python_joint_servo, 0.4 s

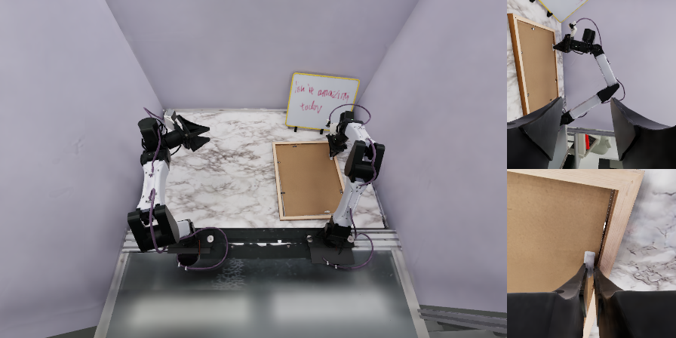R joints -11 125 99 -51 -5 -21, 434 -385 33, 24 5 -97, 18 -98 -1, 9. L joints 14 71 58 -1 66 -73, 328 214 326, 61 -78 -12, 2 -13 99, 59. Camera -187 38 959, 49 -1 -87, 0 -100 1
right.servo_j([-0.187, 2.180, 1.724, -0.882, -0.095, -0.371])
right.gripper.move(0.009)
left.servo_j([0.241, 1.247, 1.011, -0.012, 1.145, -1.278])
left.gripper.move(0.059)

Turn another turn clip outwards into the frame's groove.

right.servo_j([-0.185, 2.178, 1.721, -0.870, -0.092, -0.365])
right.gripper.move(0.021)
left.gripper.move(0.060)
